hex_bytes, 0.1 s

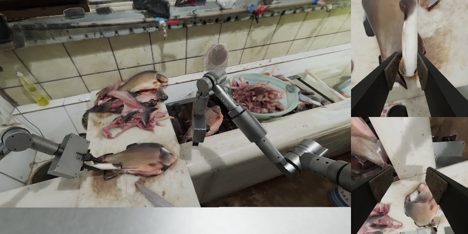R 93 589 396, 0 100 0, -5 0 -100, 54. L -340 637 285, 47 88 7, 2 7 -100, 27. Base. Camera 716, 0 75 67, 100 0 0

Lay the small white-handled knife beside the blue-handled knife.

8008008008008008004DE8DA8DE86D74181B94ECDD800800800
